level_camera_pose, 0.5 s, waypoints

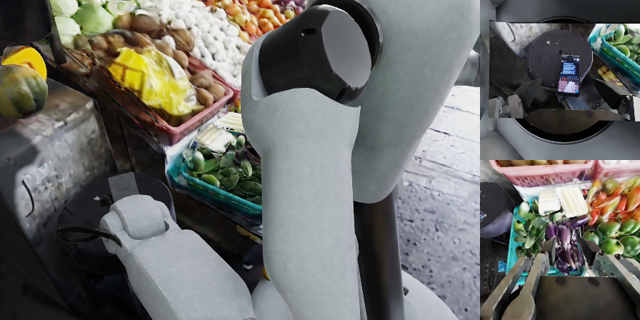R 113 633 893, -49 79 37, 63 3 77, 46. L -243 663 549, -29 72 64, 92 1 40, 98. Camera 687, 0 66 75, 100 0 0
R528658473451579537563503577046 L439666387471572564592501540098

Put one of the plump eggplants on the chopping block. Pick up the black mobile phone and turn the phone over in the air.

R518673462465586536572500569045 L438682399479576561595501531098
